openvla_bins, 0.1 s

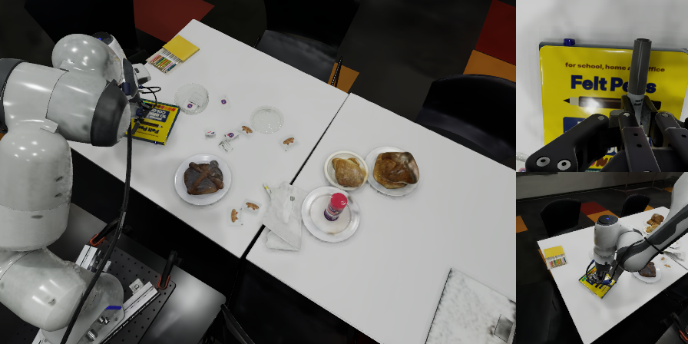R -415 -184 1229, 0 47 88, -97 -20 11, 14. Camera 1072, 1 -45 -89

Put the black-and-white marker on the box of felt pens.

128 128 128 128 128 128 0
